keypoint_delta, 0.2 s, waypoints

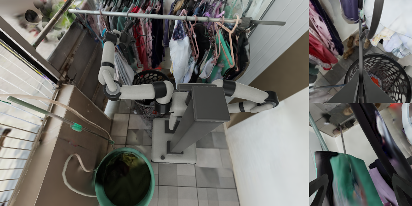R 387 978 574, 5 62 78, -86 -37 35, 89. L -147 589 776, 60 62 51, 65 0 -76, 4. Camera 1606, -2 89 45, 100 2 0

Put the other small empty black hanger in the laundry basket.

L536532490477528488483528481
